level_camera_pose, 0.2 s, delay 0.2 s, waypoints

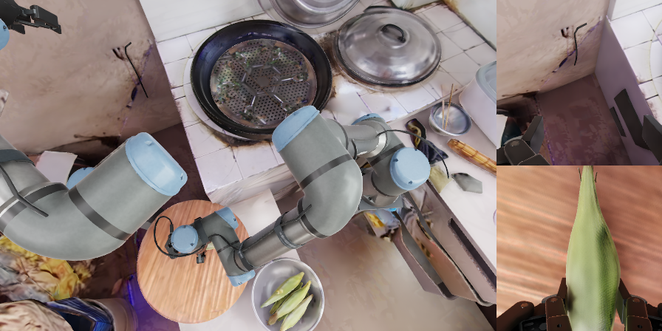R -181 1036 65, 0 100 1, -14 -1 99, 43. L -543 473 569, -4 87 50, 100 2 4, 88. Camera 1221, 0 93 37, 100 0 0
R455759266500600501486499599043 L364618392496587550600502504088

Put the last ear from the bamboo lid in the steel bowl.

R470756254501600497477503597002
